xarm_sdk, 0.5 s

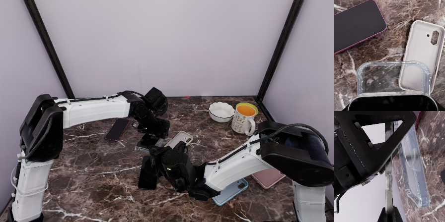R 247 53 133, 82 53 -20, -19 -7 -98, 8. L 356 35 97, 33 -27 -90, -43 -90 10, 75. Camera -174 -5 666, 77 0 -64, -1 -100 -1
right.set_servo_cartesian([246.7, 52.9, 133.0, -101.4, 2.6, -57.7])
right.set_gripper_position(70)
left.set_servo_cartesian([356.5, 34.6, 96.9, 173.5, -24.5, -23.2])
left.set_gripper_position(679)

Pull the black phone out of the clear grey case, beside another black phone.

right.set_servo_cartesian([186.4, 77.3, 141.4, -101.6, 2.5, -57.4])
right.set_gripper_position(0)
left.set_servo_cartesian([388.6, 19.0, 92.8, 173.9, -24.0, -23.2])
left.set_gripper_position(499)
